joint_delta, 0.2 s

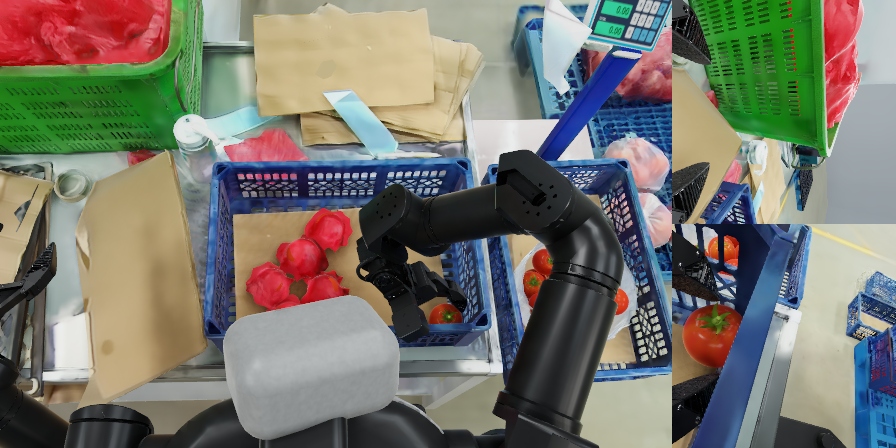R joints -108 -23 141 -106 0 -30 78, 275 -245 279, -23 -55 -81, -31 83 -47, 72. L joints 0 10 60 -137 -10 57 -88, 377 455 509, 90 -34 -26, -35 -94 1, 92. Camera 12 -26 1397, 38 -1 -92, -2 -100 1

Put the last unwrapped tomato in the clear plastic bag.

R504499505498506507499494
